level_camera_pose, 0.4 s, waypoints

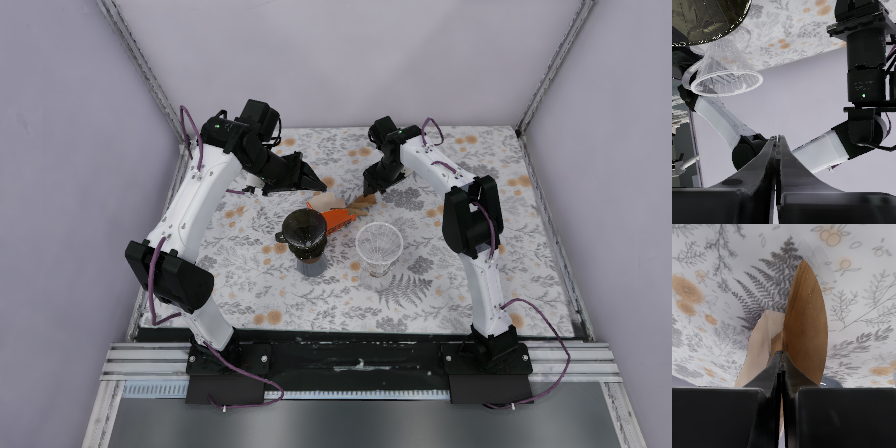R 55 851 598, -18 97 18, 54 25 -80, 0. L -65 636 460, 56 82 9, 17 -22 96, 0. Camera 947, -4 86 50, 100 4 0
R514713399482597518554525420000 L484659365556582509517478596000

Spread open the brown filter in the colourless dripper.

R518698400475592529565539434000
